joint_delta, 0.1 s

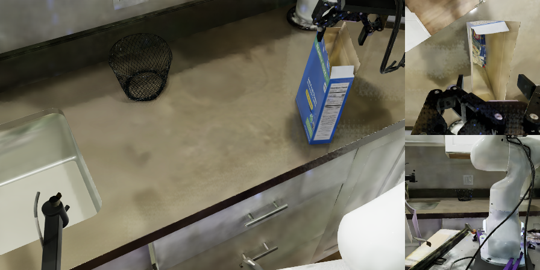R joints 7 -13 -17 -132 2 125 2, 493 -78 255, 9 6 -99, 20 98 8, 88. Camera -243 352 824, 66 -11 -74, -16 -99 0

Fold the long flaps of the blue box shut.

R501498495475512541482488
